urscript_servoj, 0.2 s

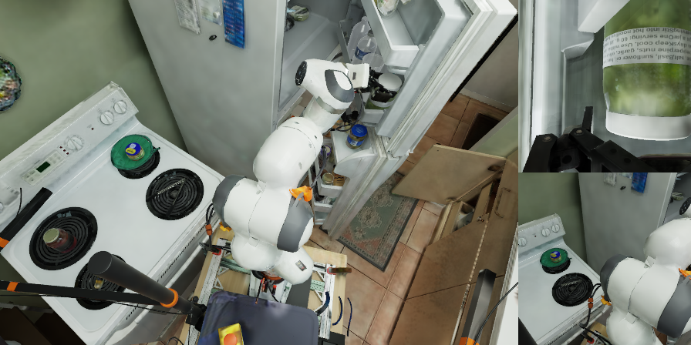R joints -31 -22 15 -124 -69 138 87, 551 -248 491, 44 -83 -35, 88 48 -1, 88. Camera -249 -5 1138, 50 12 -86, 24 -97 0
servoj([-0.5339, -0.3826, 0.2670, -2.1712, -1.2007, 2.4020, 1.5210])
rq_move(1)

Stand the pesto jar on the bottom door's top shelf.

servoj([-0.5455, -0.3610, 0.2618, -2.1601, -1.2359, 2.4351, 1.5451])
